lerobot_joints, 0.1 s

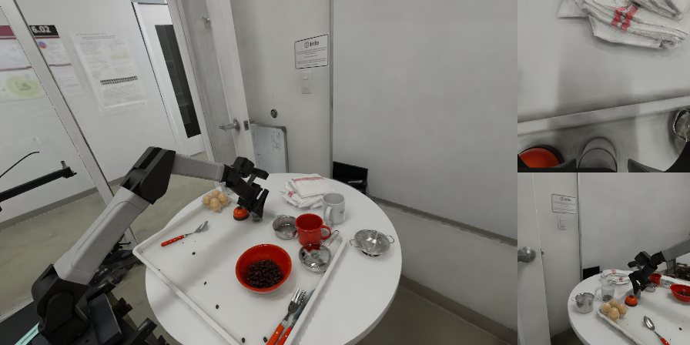R joints 6 152 118 -22 5 7, 584 56 46, 56 -3 -83, -5 -100 0, 57. Camera 135 -518 575, 59 68 -44, 69 -70 -15
{"j1.pos": 6.4, "j2.pos": 152.1, "j3.pos": 117.8, "j4.pos": -22.3, "j5.pos": 5.3, "j6.pos": 7.3, "grip.pos": 77}

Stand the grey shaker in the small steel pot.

{"j1.pos": 6.4, "j2.pos": 151.6, "j3.pos": 117.5, "j4.pos": -21.4, "j5.pos": 4.9, "j6.pos": 7.4, "grip.pos": 77}
